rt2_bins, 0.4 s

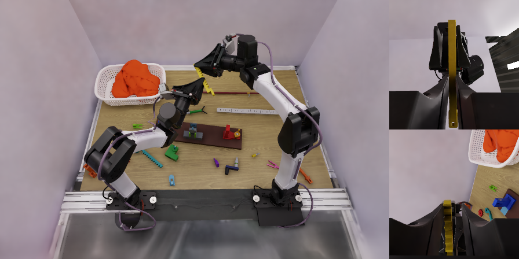R 444 20 331, 44 88 -20, 17 -30 -94, 26. L 373 14 325, 88 -37 31, -20 30 93, 10. Camera -183 49 938, 49 -1 -87, -1 -100 1

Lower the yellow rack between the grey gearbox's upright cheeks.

0 128 128 128 128 128 128 178 128 128 127 128 128 128 255
